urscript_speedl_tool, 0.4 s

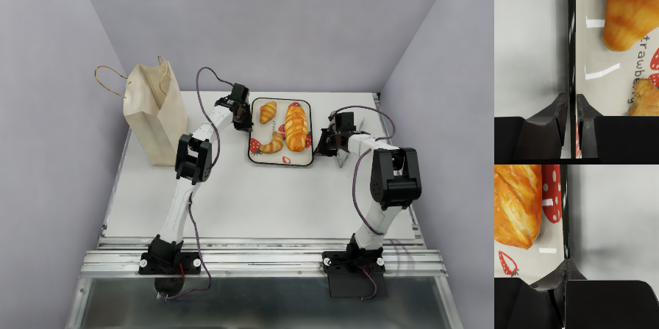R 290 927 593, -27 82 50, 93 35 -8, 0. L 21 930 713, 33 83 44, 94 -35 -5, 8. Camera 963, 1 87 50, 100 -1 0

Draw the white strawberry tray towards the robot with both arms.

speedl(in_tool([0.002, 0.003, -0.001, 0.00, 0.00, 0.00]), a=5) # right
rq_move(255) # right
speedl(in_tool([0.002, -0.001, 0.000, 0.00, 0.00, 0.00]), a=5) # left
rq_move(255) # left
